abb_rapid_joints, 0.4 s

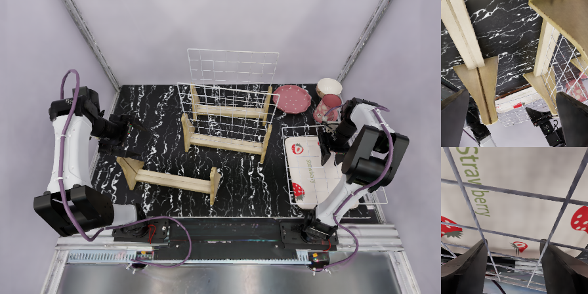R joints -20 108 81 -73 -2 -22, 258 -405 77, -13 9 -99, 2 -100 -10, 47. L joints 17 76 80 -83 19 -64, 239 292 226, 27 -25 -93, 94 -15 31, 82. Camera -142 -5 854, 51 3 -86, 4 -100 -1
T_ROB_R: MoveAbsJ [-20.0,108.0,81.1,-72.6,-2.0,-21.5], vmax, fine, tool0;
T_ROB_R: g_MoveTo 47.4;
T_ROB_L: MoveAbsJ [16.6,76.5,80.1,-82.9,18.8,-63.7], vmax, fine, tool0;
T_ROB_L: g_MoveTo 81.9;

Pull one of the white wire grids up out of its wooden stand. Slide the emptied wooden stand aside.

T_ROB_R: MoveAbsJ [-20.3,113.6,77.7,-69.4,-4.4,-23.9], vmax, fine, tool0;
T_ROB_R: g_MoveTo 4.2;
T_ROB_L: MoveAbsJ [11.4,81.2,81.1,-76.4,18.5,-70.8], vmax, fine, tool0;
T_ROB_L: g_MoveTo 82.2;
